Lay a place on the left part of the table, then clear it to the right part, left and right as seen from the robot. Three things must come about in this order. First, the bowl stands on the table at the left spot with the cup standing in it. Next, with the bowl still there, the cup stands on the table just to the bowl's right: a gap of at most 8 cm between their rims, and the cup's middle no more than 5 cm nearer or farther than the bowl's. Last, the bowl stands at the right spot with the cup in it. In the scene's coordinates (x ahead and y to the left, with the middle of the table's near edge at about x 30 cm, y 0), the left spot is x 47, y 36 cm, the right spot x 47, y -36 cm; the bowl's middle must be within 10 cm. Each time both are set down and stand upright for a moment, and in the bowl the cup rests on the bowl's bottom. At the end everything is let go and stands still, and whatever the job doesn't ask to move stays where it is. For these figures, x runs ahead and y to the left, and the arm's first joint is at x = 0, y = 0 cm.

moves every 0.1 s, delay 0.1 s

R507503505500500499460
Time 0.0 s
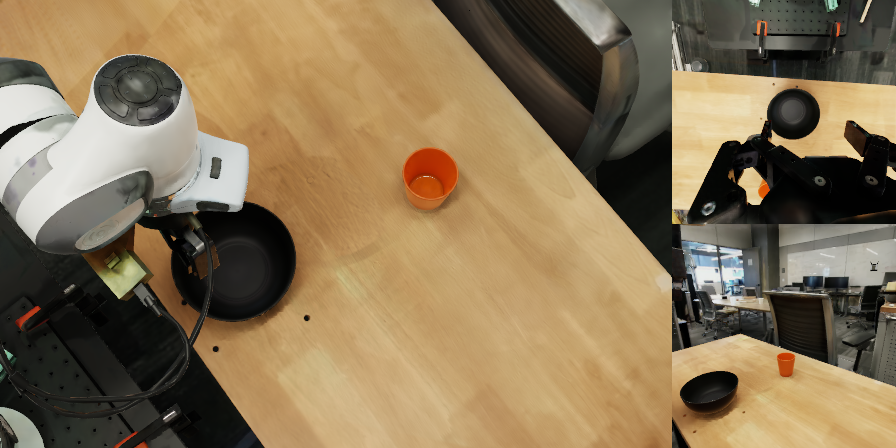C573 R451786333493599492436502577084e365696264

R513506509500500499460
R529514520500501498460
R543521530499501498461
R559527540498501497470
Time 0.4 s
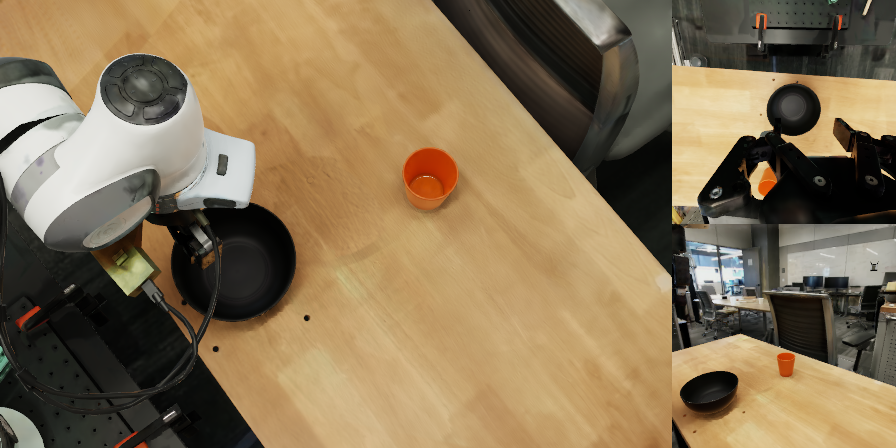C573 R455789337495600494436502577053e370694268

R570532546497502497480
R576536550497502497489
R578539551497502497500
R579541551497502497500
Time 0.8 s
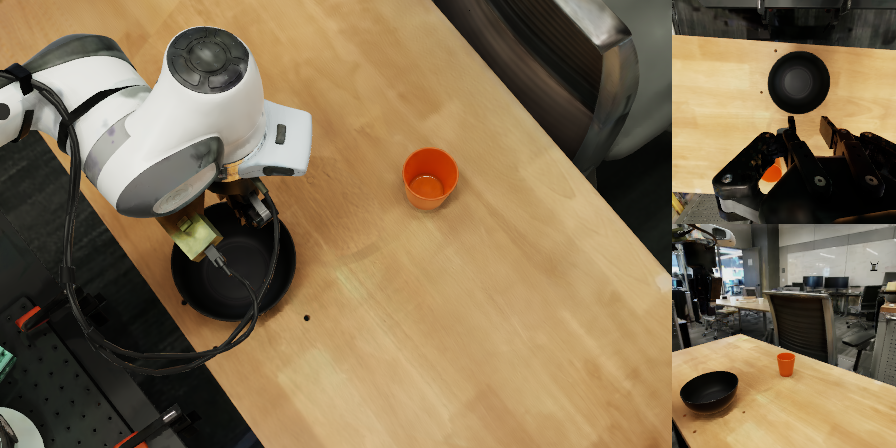C573 R473798350499600494436504577033e386693281

R578541551497502497500
R577543551497502497500
R577544551497502496500
R575546550497502496500
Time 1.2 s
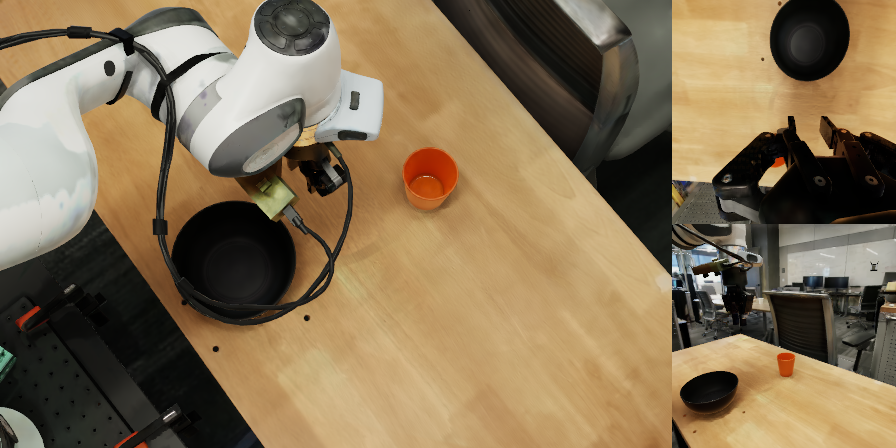C573 R493811363502600493437507577033e406698297

R572548548498502496500
R565546543498502497500
R559543539498502497500
R551537532499502497500
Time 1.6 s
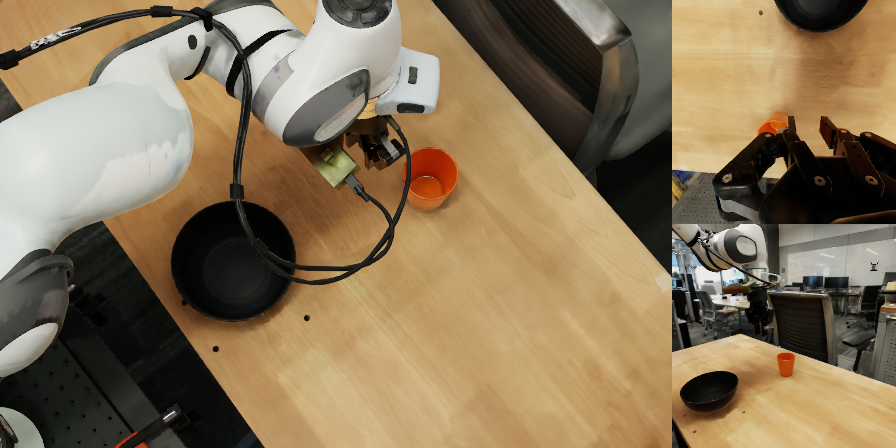C573 R510825375504600492438509578033e422709310

R545531527499502497500
R536523520499502497500
R529517515499501497500
R521509510
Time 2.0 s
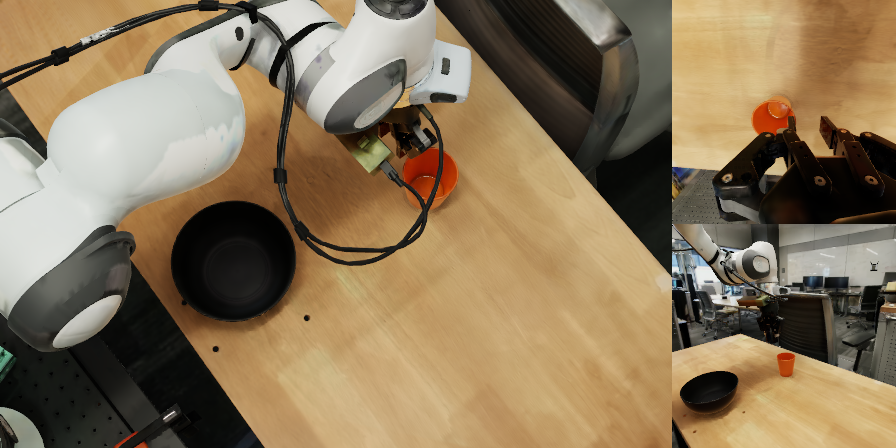C573 R519834381505600492439510578033e430718316

R515503506
R511499503
R509498502
R507498501
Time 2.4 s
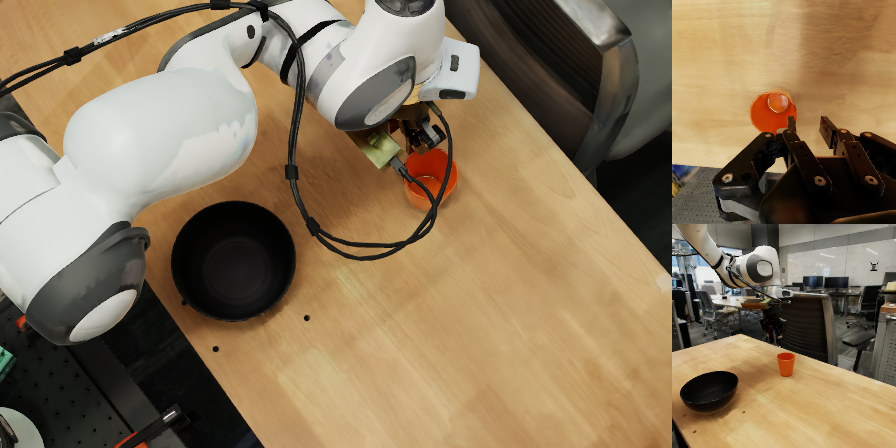C573 R521834382506599492439510578033e432720318

R505500500
R503501500
hold
hold
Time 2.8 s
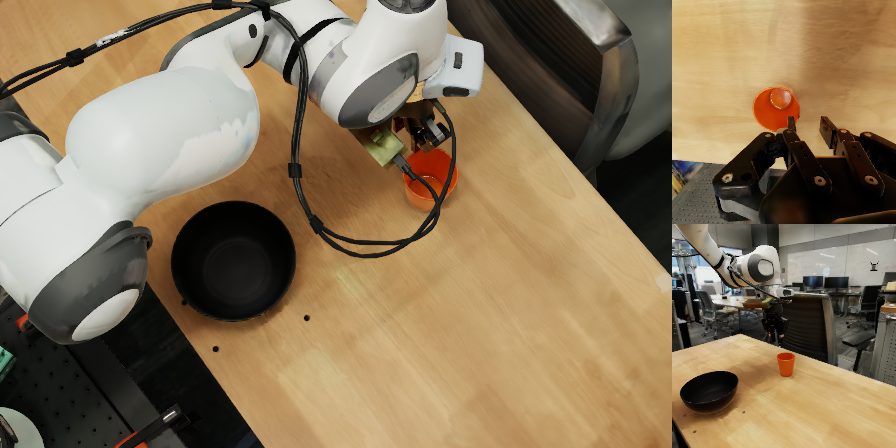C573 R523834383508599491439512579033e433721318

hold
R498499499
R498498499
R498499499
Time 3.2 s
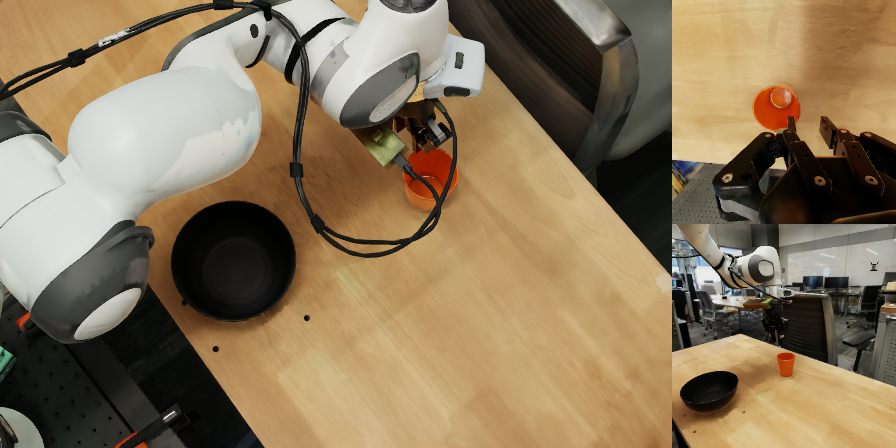C573 R523835383508599491439512579033e433721318

R498499499
R499499499
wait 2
R501509498
R504519497
R506533496
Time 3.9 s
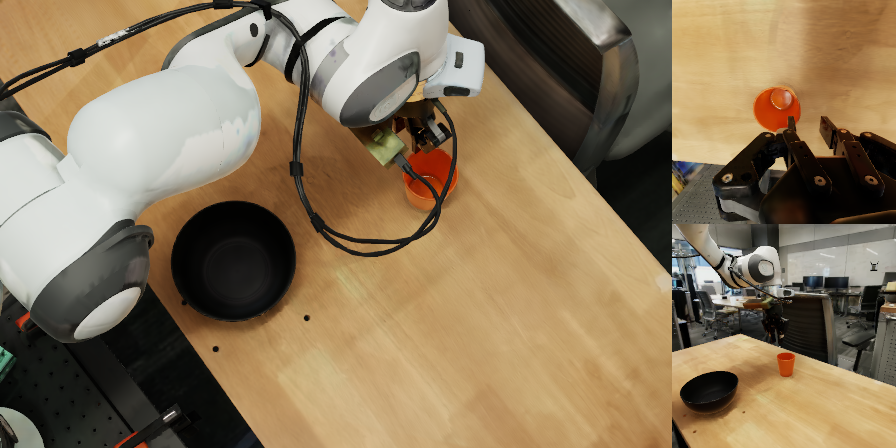C573 R523835382507599490440512579033e434722319

R508543496
R510545499
R511543500
R510533502
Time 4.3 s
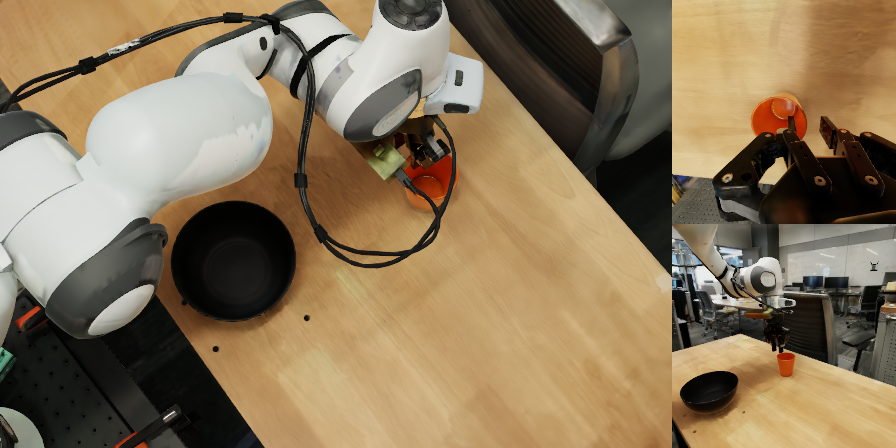C573 R523847380506599489440513579033e436726320

R510525503
R509514504502500499468
R508507504502500499468
R507503504503500499470
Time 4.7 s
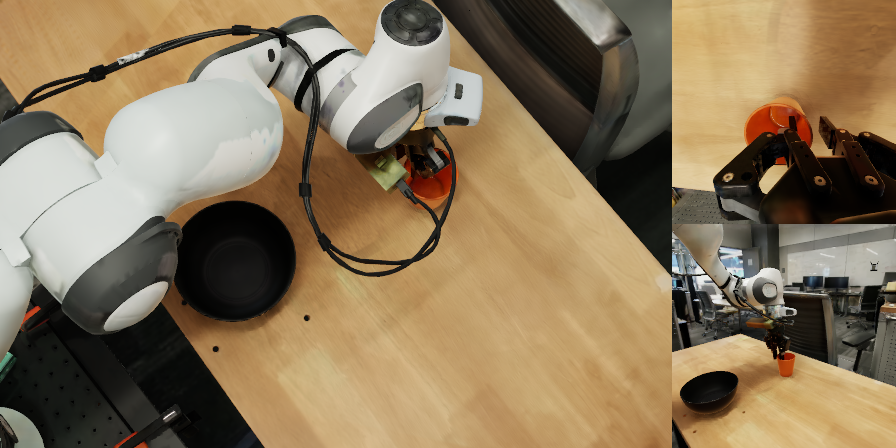C573 R524853380506599488440513579021e438729322

R506502503503500499480
R505503503502500499489
R504503502502500499494
R503503503502499499494
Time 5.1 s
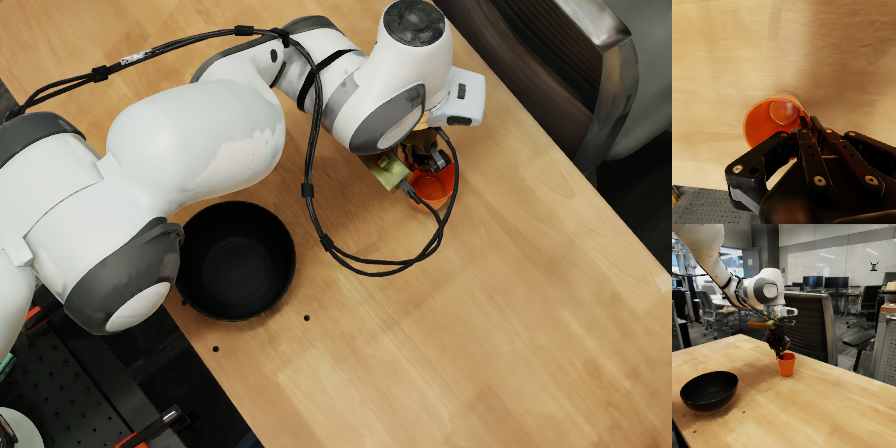C573 R525852380507599489440513579006e438730322

R501503503502499500494
R500503502
R499503501
R499503501
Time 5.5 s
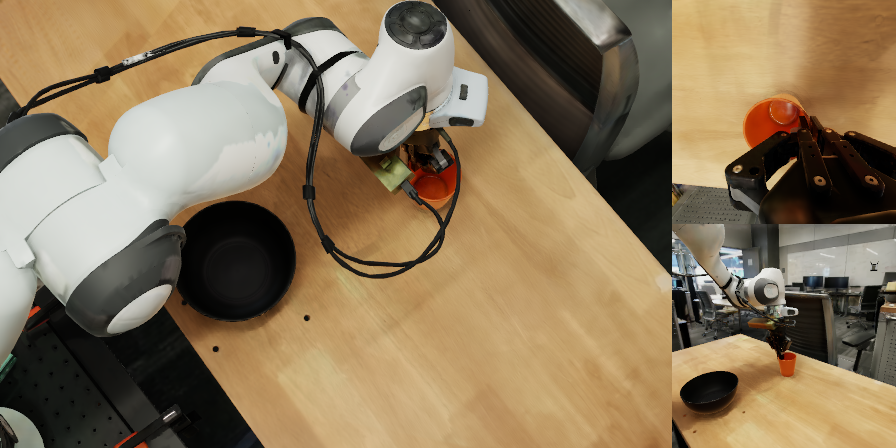C573 R526852380507599490440512579006e439730321

R499503501
R498496501
R498488501
R497473500
R496458499
R492444495
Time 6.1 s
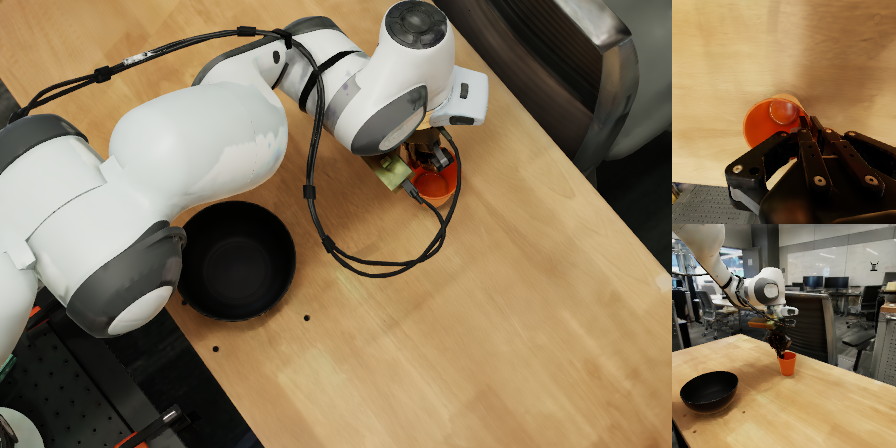C573 R527850381508599492440511579006e438729321

R485436490
R478441486
R473450484498500502494
R474467484498500503494
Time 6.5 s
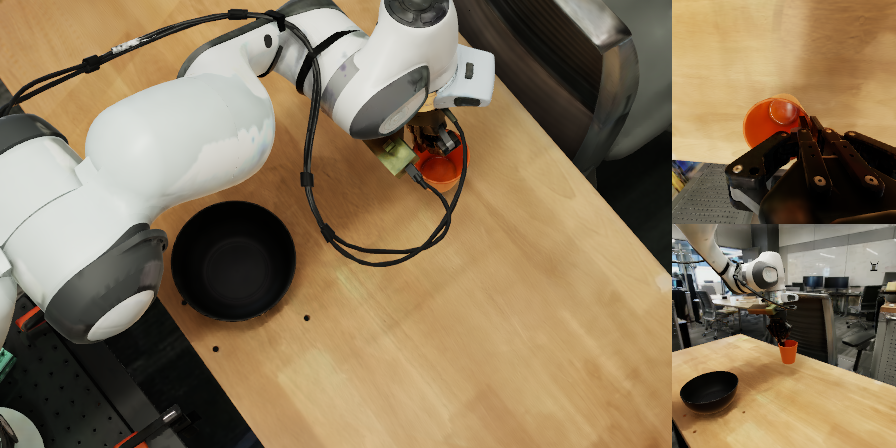C573 R527836382510599493440512579006e435723318

R477480485497500503494
R481488486497500503494
R484491488498500503494
R486491489498500502494
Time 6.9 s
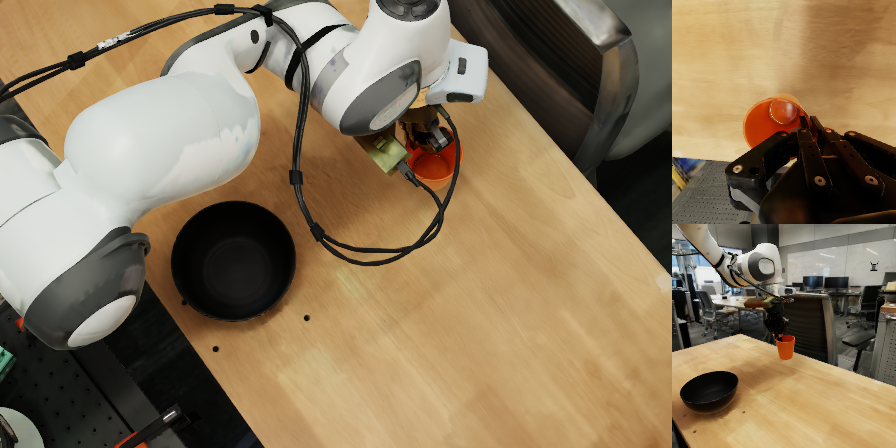C573 R524833381509599492440511579006e432719316

R487489490
R489489491
R491490494
R495494497
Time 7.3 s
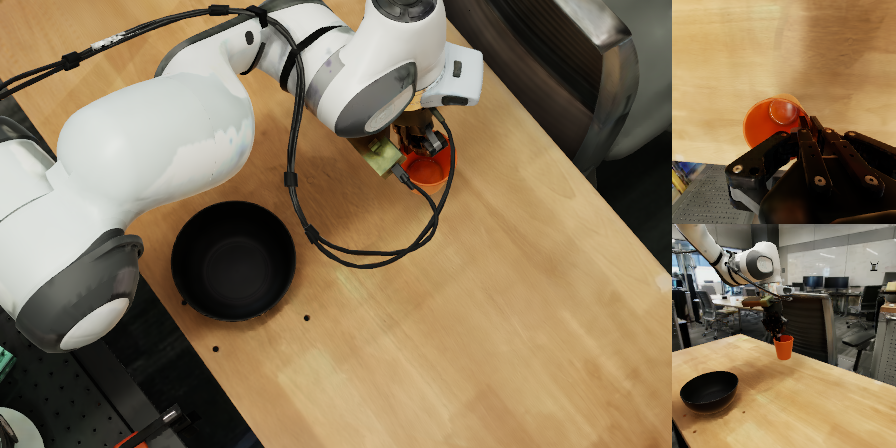C573 R521831378508599491440512579006e431718315

R497499499
R500502500
R502504501
R503503501
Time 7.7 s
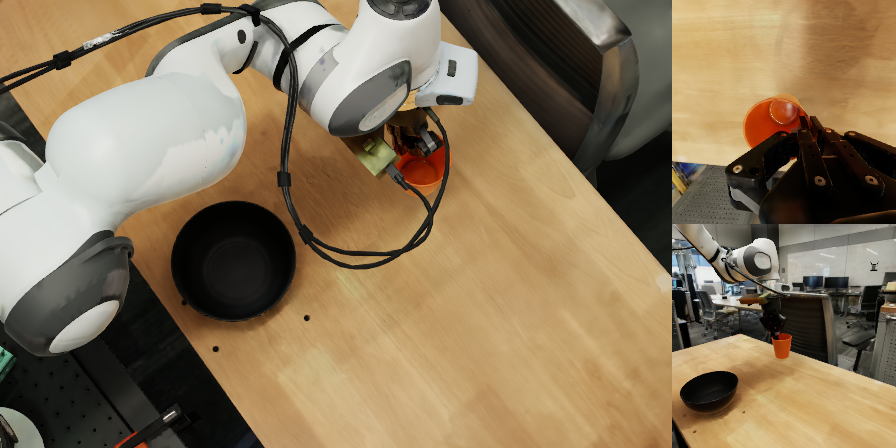C573 R520830378507599491439512579006e430716315

R504502502
R504502503
R503502503
R503502503
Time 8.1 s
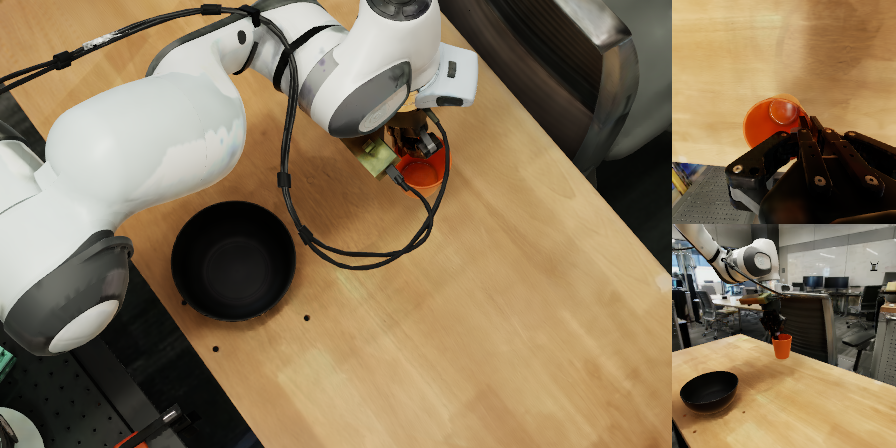C573 R520830377507599490439512579006e430716315

R503502503
R503502503
R503501503
R503501503
R503500503
R502500502
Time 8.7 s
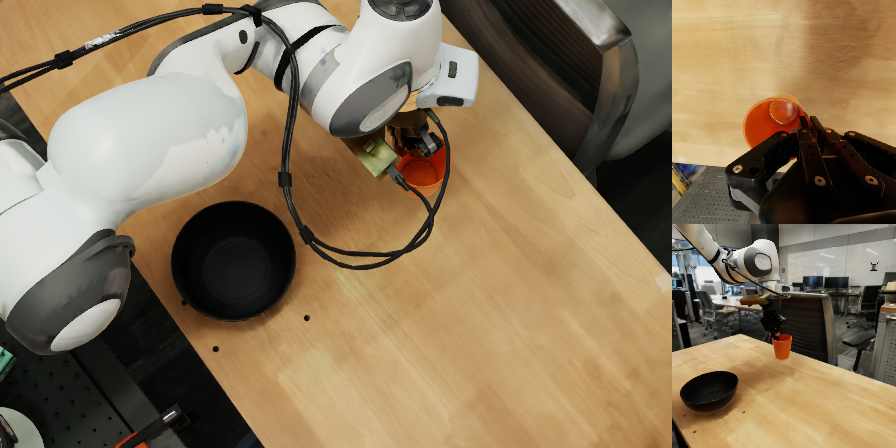C573 R520831378507599490440512579006e430717315

R502500501
hold
hold
hold
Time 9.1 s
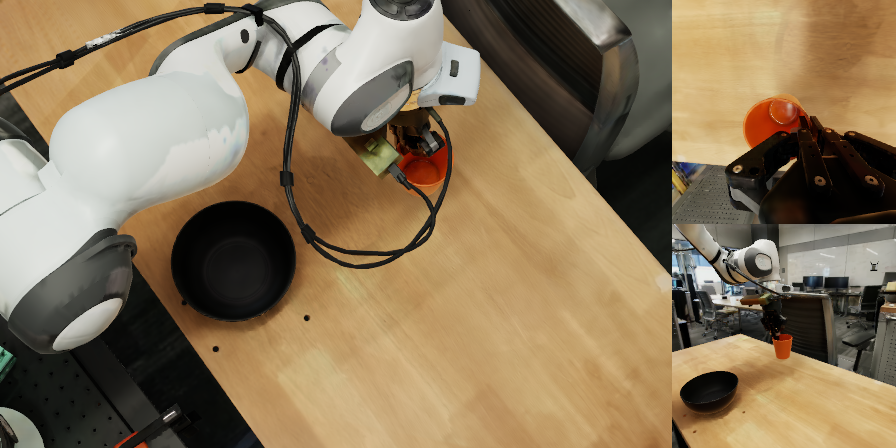C573 R521831378507599491440512579006e430716315

hold
R491500496
R482500492
R460500481
R439498471
R417495460
R404491452
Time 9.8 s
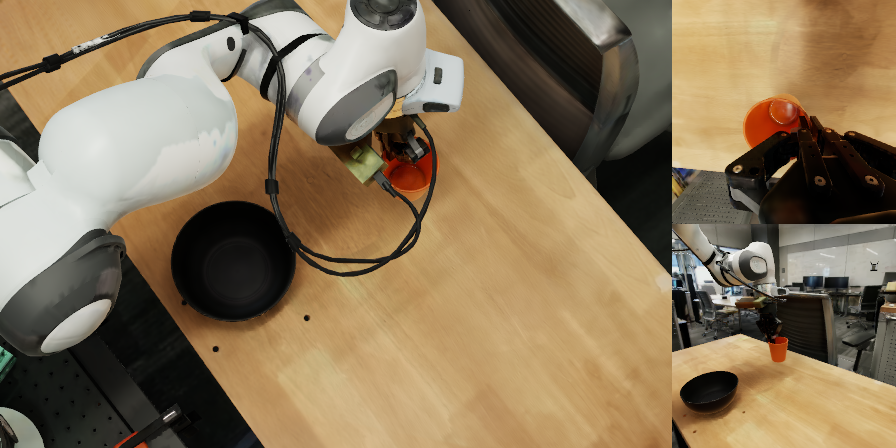C573 R512833375507599491438511578006e425712312

R396489446
R394489443
R399490444
R404491446
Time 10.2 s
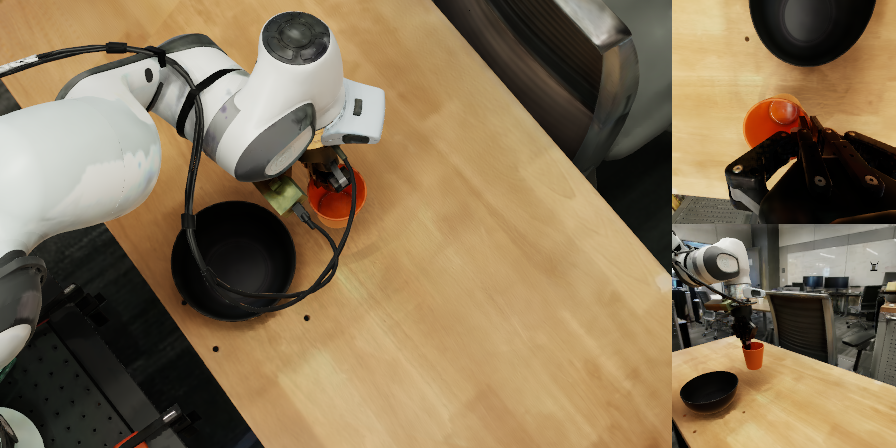C573 R485833364505600491439510578006e411701303

R417502452
R428512458499501497494
R448528467499501497494
R464540475
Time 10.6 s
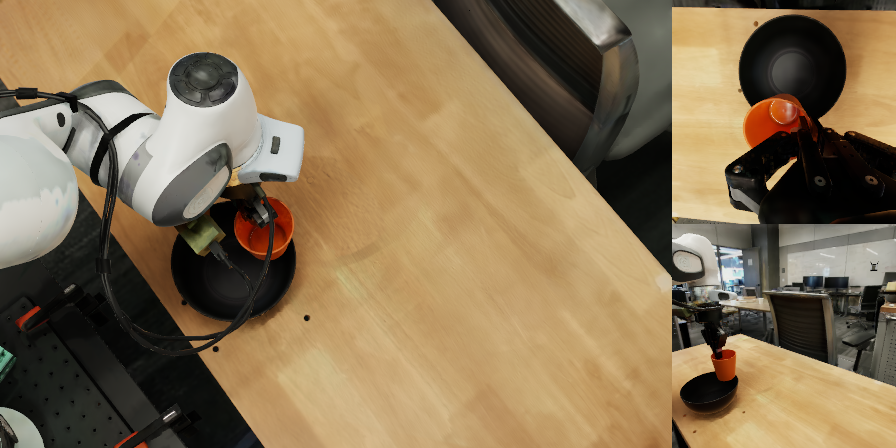C573 R465836354505599491439510578006e401695296

R479543483
R488543489
R493535493
R496528495
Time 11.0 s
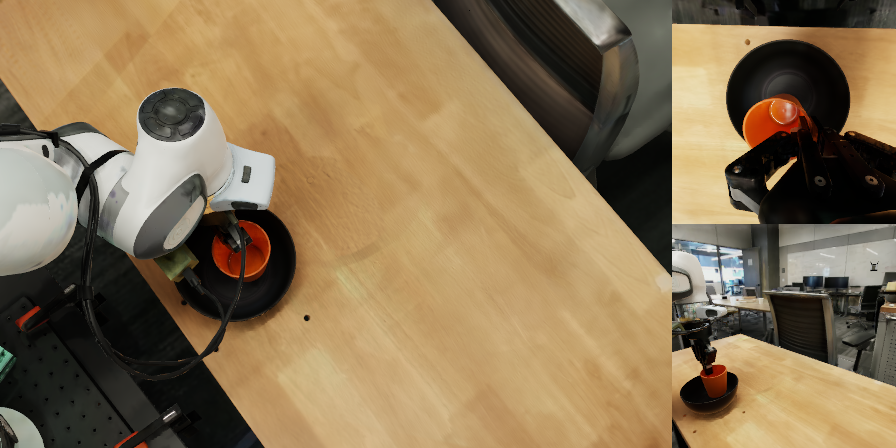C573 R460847352506599491439511578006e403696298

R498517495
R499508496
R499503495499501499527
R499503495499501499527
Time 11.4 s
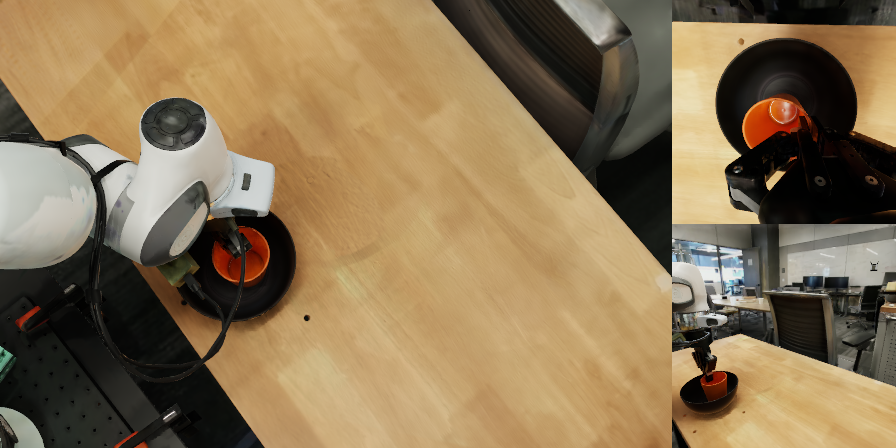C573 R460851352506599491439511579007e406698301

R499503495499501499525
R498502496499501499516
R498501497500500499507
R497500499
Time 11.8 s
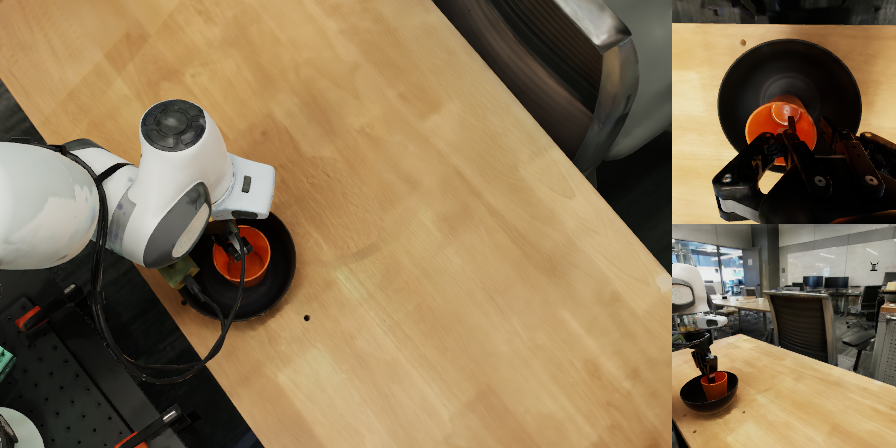C573 R460852351507599490440512579032e407698301

R497499499
R497499499
R497498499
R498498499
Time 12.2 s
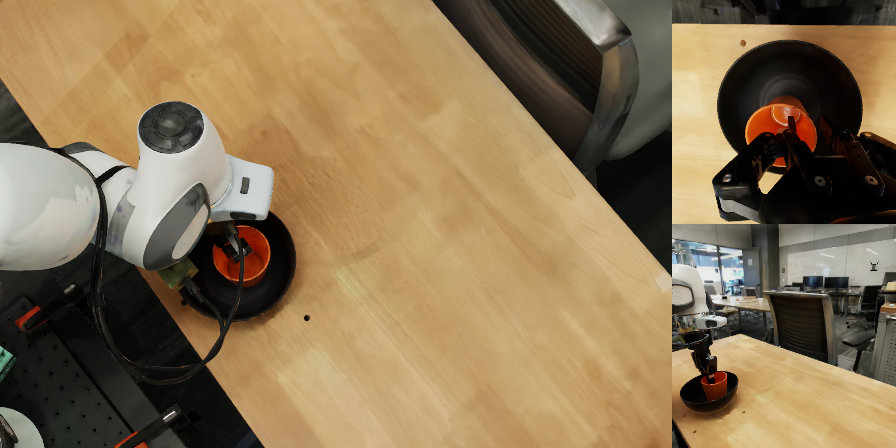C573 R460852350507599491440512579032e407698301

R499497500
R499497500
R499490500500500500495
R499483501500500500495
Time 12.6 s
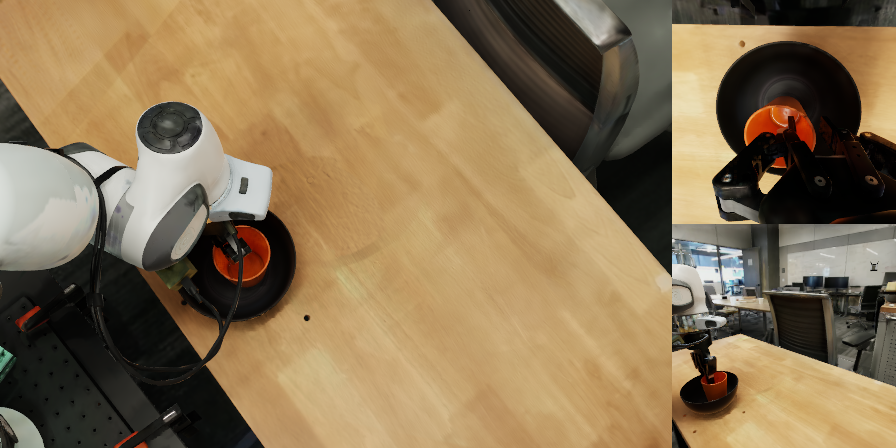C573 R460852351507599491439512579031e406698300

R497470502
R495458502498501500500
R487458507497500500500
R480462514496500500500
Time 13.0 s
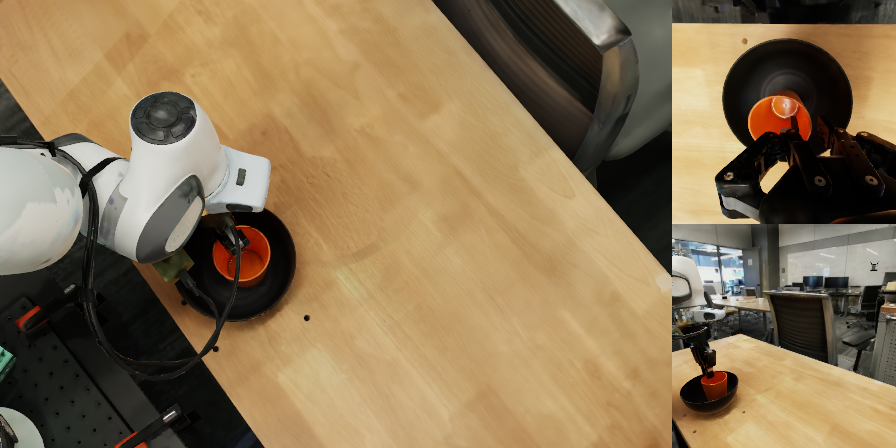C573 R460844352510599491440513579027e401696297

R472476523495500499500
R466488530494501499500
R470497529494501499500
R477501524494500499500
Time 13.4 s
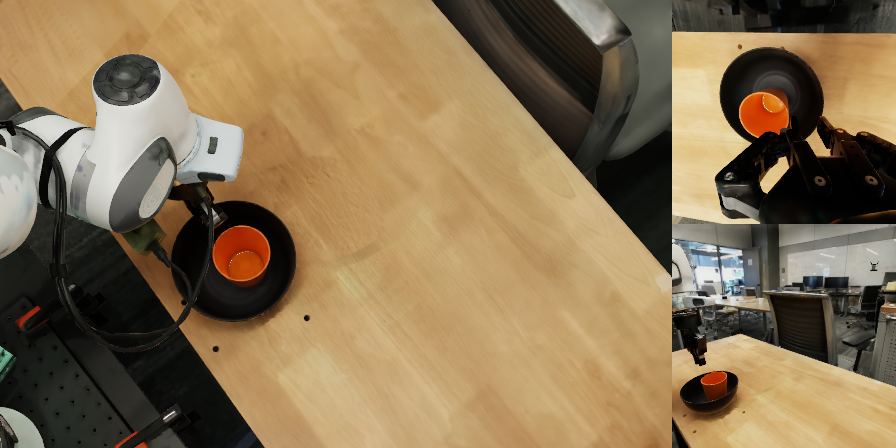C573 R451838359512599488440517578027e395694294

R489502515495500500500
R497503508496501501500
R501503505496501501500
R502503503496501501500
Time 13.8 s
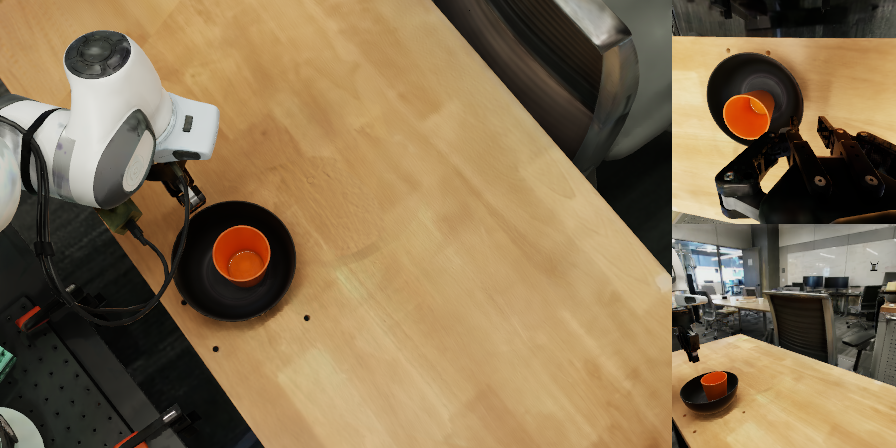C573 R448838362513598487441519578027e395694295

R502503503496500501500
R501503503497500501500
R501503504
R500502504
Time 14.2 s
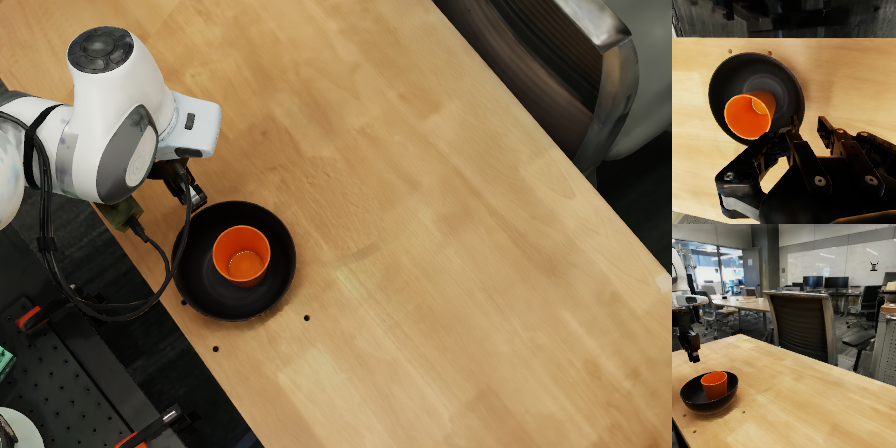C573 R448838362513598485441520578027e396695296

R500501502
hold
hold
hold
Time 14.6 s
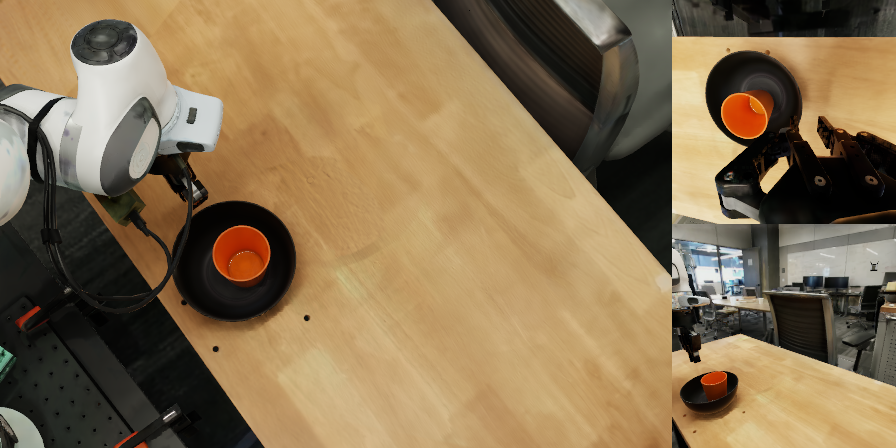C573 R449838363513598484441521578027e396695297

hold
hold
hold
hold
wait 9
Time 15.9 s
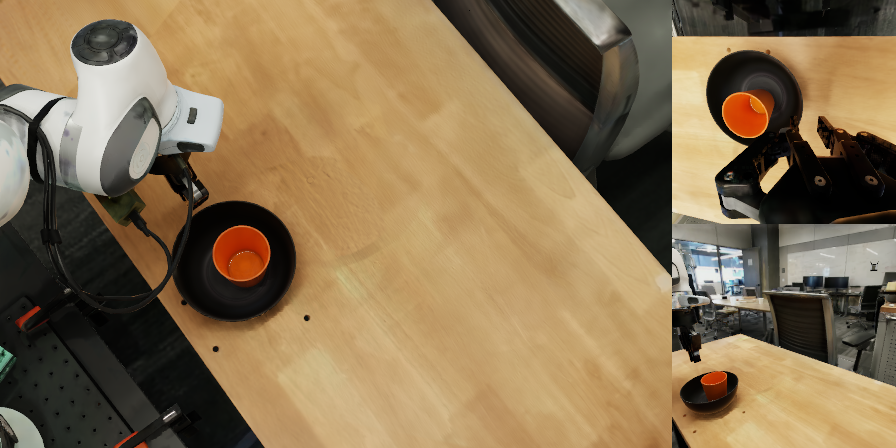C573 R449838363513598484441521578027e396695297

hold
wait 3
R502511499
R503521497
R505534496
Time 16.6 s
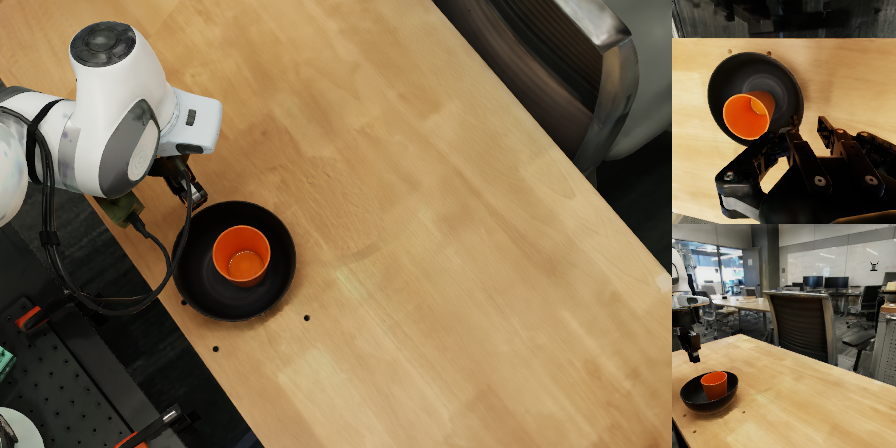C573 R448839362513598483440521577027e397695298

R507545496
R507547497
R507546498
R507538500
